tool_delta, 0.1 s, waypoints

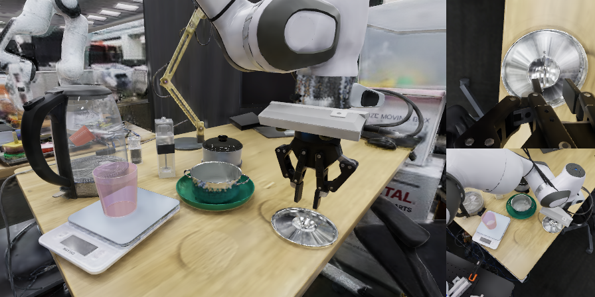R 160 225 392, 0 100 0, -79 0 61, 31. Camera 290, 1 32 95, 100 -3 0

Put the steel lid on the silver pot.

R500500518500500501499
